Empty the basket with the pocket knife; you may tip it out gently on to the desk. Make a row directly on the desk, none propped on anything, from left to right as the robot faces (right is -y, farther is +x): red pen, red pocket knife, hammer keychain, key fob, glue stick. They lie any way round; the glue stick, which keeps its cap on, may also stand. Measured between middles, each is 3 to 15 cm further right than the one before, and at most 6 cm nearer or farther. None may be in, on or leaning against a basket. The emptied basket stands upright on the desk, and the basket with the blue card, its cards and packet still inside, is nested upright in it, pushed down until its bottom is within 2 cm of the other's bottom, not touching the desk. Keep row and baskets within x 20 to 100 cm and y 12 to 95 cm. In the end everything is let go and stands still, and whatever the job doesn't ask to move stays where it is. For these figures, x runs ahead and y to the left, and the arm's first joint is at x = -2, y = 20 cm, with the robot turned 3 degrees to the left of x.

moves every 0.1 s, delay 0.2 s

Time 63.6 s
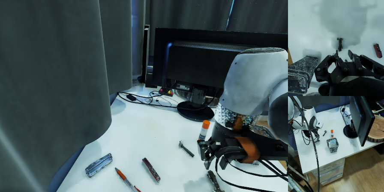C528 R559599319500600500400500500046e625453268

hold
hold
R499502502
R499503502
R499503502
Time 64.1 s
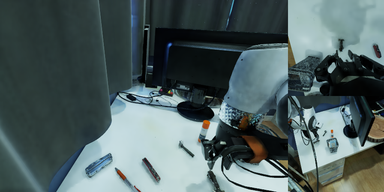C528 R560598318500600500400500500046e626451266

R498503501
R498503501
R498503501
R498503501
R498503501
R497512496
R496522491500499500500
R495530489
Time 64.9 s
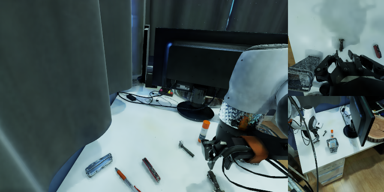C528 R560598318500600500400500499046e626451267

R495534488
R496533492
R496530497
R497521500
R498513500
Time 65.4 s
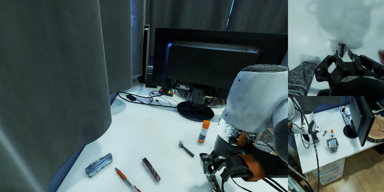C528 R560608314500600500400500497046e622456268

R498505501
R497501501
R497499501
R497499501
R497499501501501500460
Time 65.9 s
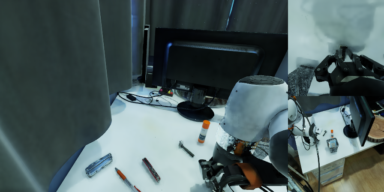C528 R560613313500600499400500497046e620459270

R497499501501501500460
R498499501501501500460
R500500500500501500469
R501498499500501499479
R502498499500501499483
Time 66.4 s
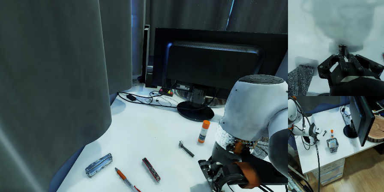C528 R559613314500600500400500497019e620459270

R501498499500501499484
R502498499500501499484
R502498499
R502498499
R502498499
R501498499
R501483499
R501469499
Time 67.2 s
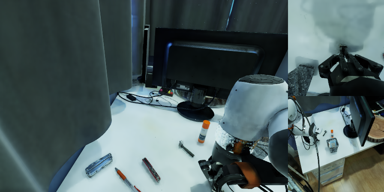C528 R560613314500600500400500498016e620459269

R502455499
R504445498
R506456496
R509470494
R511485493
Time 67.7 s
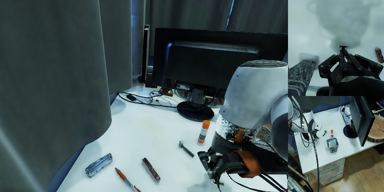C528 R557603315499600501400499498016e622455267

R511495493
R509498494
R508497495
R506496496
R504495497
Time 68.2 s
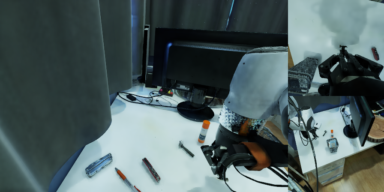C528 R559599314500600501400500498016e625451265

R502495498
R501497499
hold
hold
hold
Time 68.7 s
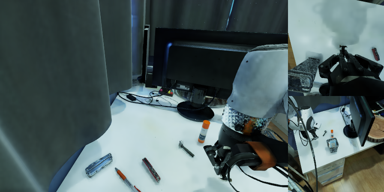C528 R560597314500600500400500498016e626450264

R499502501
R499502501
R498501501
R498501501
R498501501
R498501501
R498501501
R482503511500491501490
R465505521500482501490
R442508536500470500490
R425513547500462500490
R418521553500460500490
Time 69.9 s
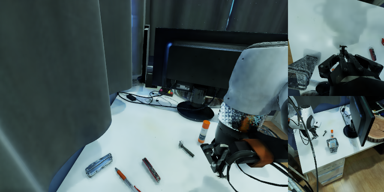C528 R556596316500600500401500489016e625452265

R417530555499459500490
R440545543499471500490
R461556530499482500490
R479550519500490500490
R488536511500494500490
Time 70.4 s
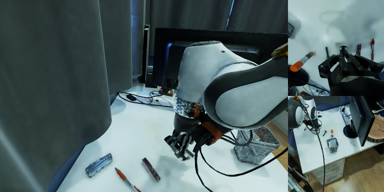C528 R532601330500600500414500449016e616469274

R490518509501496501490
R491505508501496501490
R493500507501496501490
R495501506501496501490
R497503504500497500517
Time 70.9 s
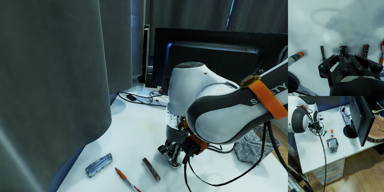C528 R529611333500600499416500446016e612481278

R498504504500497500517
R498504503500498500517
R499504503500498500508
R499503502
hold
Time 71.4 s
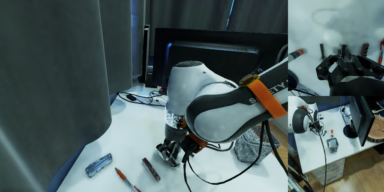C528 R528611334500600500417500444033e612482278

hold
hold
hold
hold
hold
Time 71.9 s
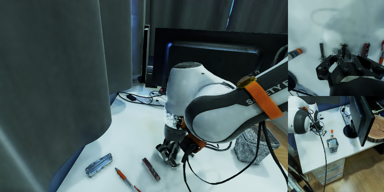C528 R528612334500600500418500443033e612482279

R501485499
R501472499
R505451500500500500507
R509434500500500500507
R517421500500500500522
R526416499499501500517
R533416498499501499532
R537418496498501499523
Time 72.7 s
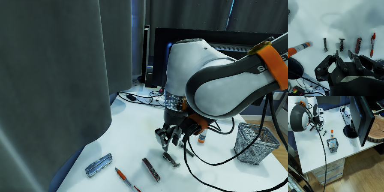C528 R527595337499600501418500443049e615474277

R535429494498500500526
R531440492498500500517
R524463489498500500507
R517482488
R511495487
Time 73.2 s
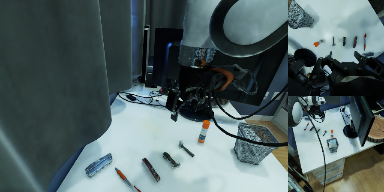C528 R535567341501600502418502443088e624458273

R508501488
R507501490
R506499492
R505498494
R503496497
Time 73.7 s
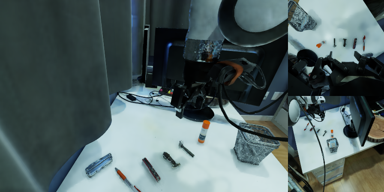C528 R538565339502600501418502443087e626455272

R501497499
hold
R499501501
R498502502
R498502502
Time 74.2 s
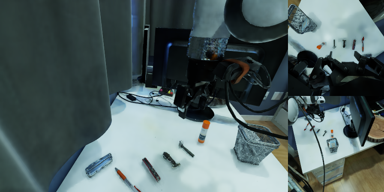C528 R539564337501600500418500443087e628453271

R498501502
R499501502
R499501502
R499501502
R499501502
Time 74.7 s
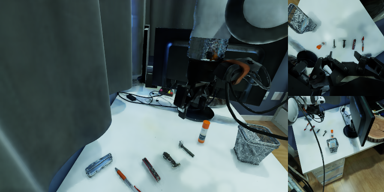C528 R539564337500600500418500443087e628453271

R499501501
R499501501
R499501501
R499501501
R499501501
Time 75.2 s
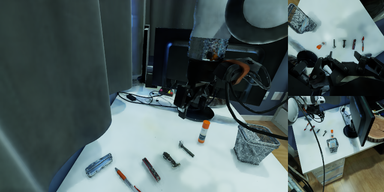C528 R539564337500600500418500443087e628453271

R498501501
R498501501
R498501501
R498501501
R498500501
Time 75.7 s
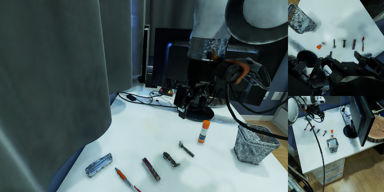C528 R539564337500600500418500443087e628453271

R498500501
done
